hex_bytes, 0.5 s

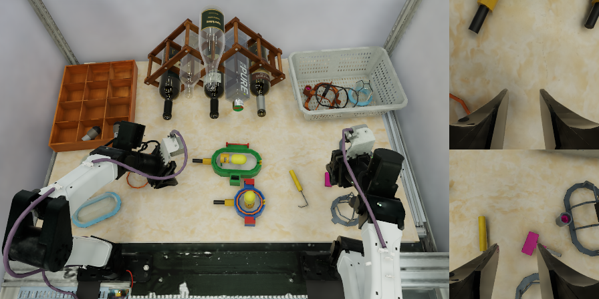R 270 805 396, -20 50 84, 97 1 23, 40. L -187 890 405, 69 70 19, 39 -14 -91, 34. Camera 957, -3 87 48, 100 4 0

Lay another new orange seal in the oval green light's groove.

7E2AB881F82197A823A0B74A69A70F90566F709AB1
